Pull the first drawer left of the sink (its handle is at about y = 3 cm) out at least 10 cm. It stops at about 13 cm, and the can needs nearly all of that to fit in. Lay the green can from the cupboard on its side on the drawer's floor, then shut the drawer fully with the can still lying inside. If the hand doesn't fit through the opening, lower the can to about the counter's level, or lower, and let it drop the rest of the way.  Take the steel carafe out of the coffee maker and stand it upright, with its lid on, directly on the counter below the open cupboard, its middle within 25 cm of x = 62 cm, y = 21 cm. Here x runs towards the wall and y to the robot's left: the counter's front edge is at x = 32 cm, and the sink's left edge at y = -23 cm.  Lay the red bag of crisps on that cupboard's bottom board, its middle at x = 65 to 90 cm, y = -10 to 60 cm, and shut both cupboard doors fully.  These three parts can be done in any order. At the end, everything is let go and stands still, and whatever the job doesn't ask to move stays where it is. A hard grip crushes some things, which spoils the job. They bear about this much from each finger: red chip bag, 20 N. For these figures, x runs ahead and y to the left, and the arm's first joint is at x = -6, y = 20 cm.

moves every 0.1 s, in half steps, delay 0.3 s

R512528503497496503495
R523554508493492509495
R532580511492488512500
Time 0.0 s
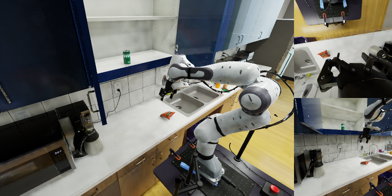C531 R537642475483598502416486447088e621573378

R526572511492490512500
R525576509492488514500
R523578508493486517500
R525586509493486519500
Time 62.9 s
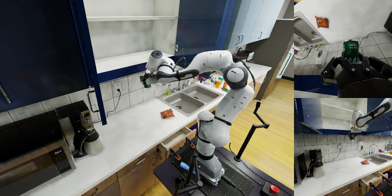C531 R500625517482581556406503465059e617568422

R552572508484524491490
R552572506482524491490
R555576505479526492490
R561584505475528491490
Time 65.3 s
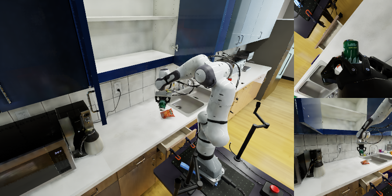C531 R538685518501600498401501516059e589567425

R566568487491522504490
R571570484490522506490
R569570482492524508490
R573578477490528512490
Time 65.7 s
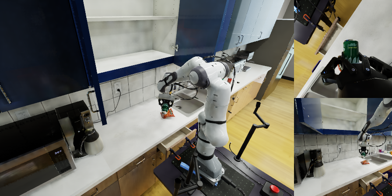C531 R545695517496600492403498526059e583568426

R562566478492524508490
R565566475492524508490
R564568472493526510490e496510528
R571574468494528515490e497512532
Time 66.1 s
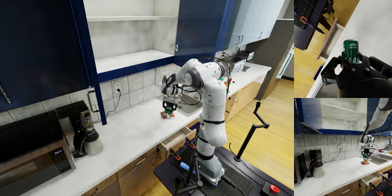C531 R554703516489599489407493536059e578569427

R562562470495524511490
R565562468495524511490
R561564467494526513490
R566572464493530517490
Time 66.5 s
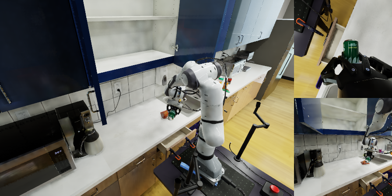C531 R562712514481598489412488546059e576571431

R559562467492524512490
R564564464492524512490
R560564463492526514490
R561570459491528518490
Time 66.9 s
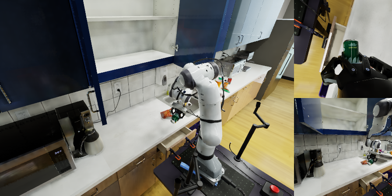C531 R570720512472596491419481556059e574573436

R551558460491524516490
R548564461489522516490
R544570462491522516490
R541576464491524518490
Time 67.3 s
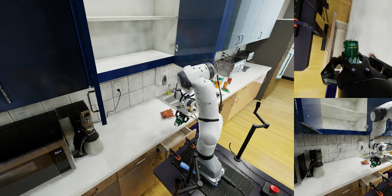C531 R579728510465594495427477564059e572577443

R534566468489520516490
R523566475490514512490
R509560484492510508490
R497556487492506506490e506540547
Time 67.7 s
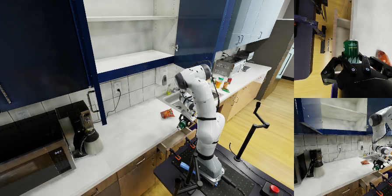C531 R586737506459591498435473571059e571583451

R494550484492506506490e505534541
R495544482492506506490
R499536483494508507490
R501530482494508507490
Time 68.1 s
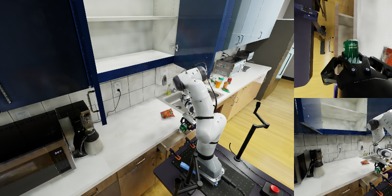C531 R589745506458591498437472572059e569589458

R499526481494508507490
R499524481494508507490
R497524481492508508490
R497518481492506508490
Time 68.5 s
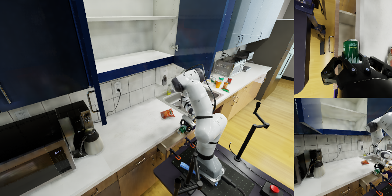C531 R589750506458591498437472572059e568593462

R495512480492506508490
R496508478493508509490
R496504478493508509514
R494504478493508509512
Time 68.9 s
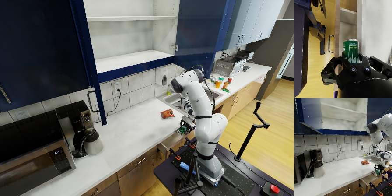C531 R589753506458591498437472573059e568596463

R494502476493508509512
R498502479494506507506
R499500481495506503500
R498500485
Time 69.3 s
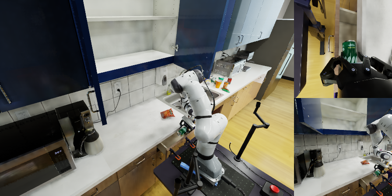C531 R589754506457590498438472573068e568596464

R494498490
R493496494
R496494499
R498494501
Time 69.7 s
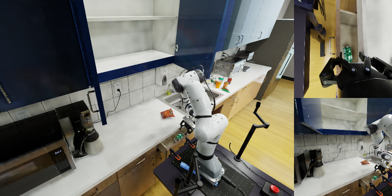C531 R589754504455589497440472575071e570597465

R500494500
hold
hold
R504500499
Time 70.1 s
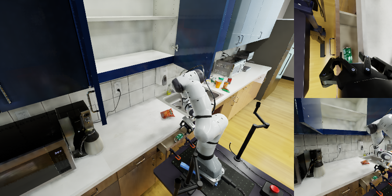C531 R588754504454589497441472576071e570596465

R506502500
R506502500
R506502500
R504500499
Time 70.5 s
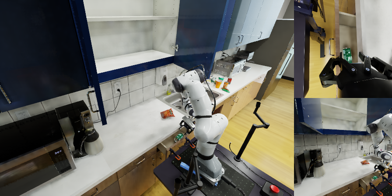C531 R588754504454589497441472576071e570596464

R504500499
hold
hold
hold
hold
